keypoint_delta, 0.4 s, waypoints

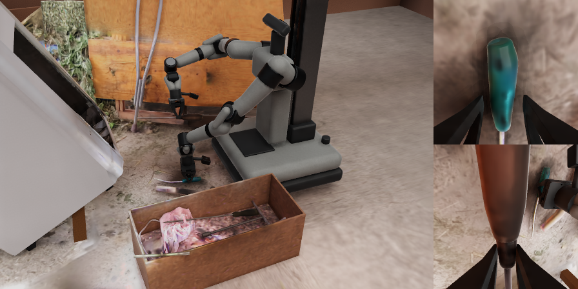R -188 1072 1812, 11 94 -33, 24 -35 -91, 18. L -133 1301 1611, 6 100 -6, 15 -7 -99, 38. Camera 1323, 0 56 83, 100 0 0

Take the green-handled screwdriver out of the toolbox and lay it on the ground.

R500500500504494484496506516 L499499504501500498499500507
